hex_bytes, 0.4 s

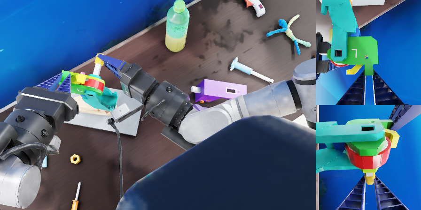R -138 677 323, -86 0 52, 0 -100 -1, 20. L -211 637 258, 16 56 81, -98 0 20, 16. Camera 878, 0 96 29, 100 0 0

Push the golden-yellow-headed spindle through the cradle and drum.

8668067DA800800800FFF800800800800800800FFF
